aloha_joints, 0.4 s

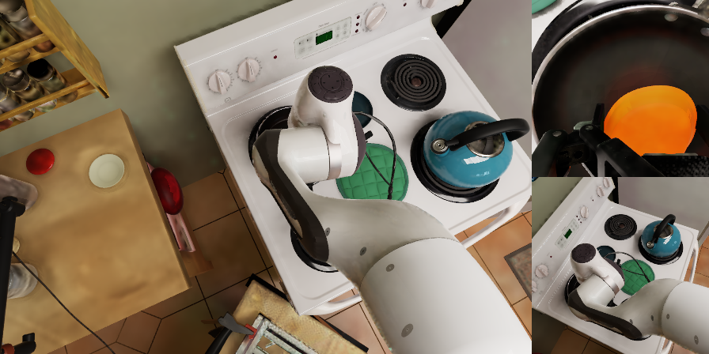R joints 21 18 18 -112 -5 136 -22, 498 396 48, 4 9 -100, -89 46 1, 81. Camera 217 317 791, 22 14 -97, 52 -85 0
[0.370, 0.312, 0.308, -1.951, -0.088, 2.366, -0.393, 0.92]

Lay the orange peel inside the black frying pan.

[0.379, 0.360, 0.294, -1.949, -0.122, 2.405, -0.369, 0.73]
